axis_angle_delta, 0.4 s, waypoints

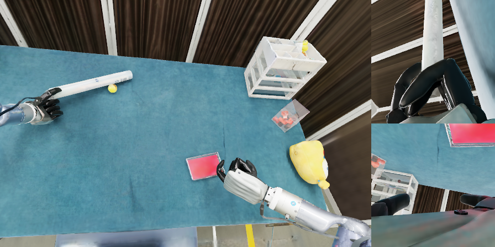R 333 -302 158, 75 -22 -62, 9 97 -23, 64, tips -9 90 123, -20 142 139, -23 80 86, -37 79 75, -49 78 59. L 596 271 70, 96 -24 13, 20 33 -92, 35, tips 25 91 113, 45 123 134, 40 80 83, 47 80 63, 64 78 55. Camera 134 -27 753, 47 -18 -86, -3 -98 19

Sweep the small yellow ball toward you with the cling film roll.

right position: 0.0 0.0 0.0; rotation: 0.26 0.44 -0.86 0.1; gripper: 6.9; thumb: 0.0 0.0 0.0; index: 0.0 0.0 0.0
left position: -0.4 -0.1 0.0; rotation: -0.45 0.04 -0.89 1.2; gripper: 0.0; thumb: 0.0 0.0 0.0; index: 0.0 0.0 0.0
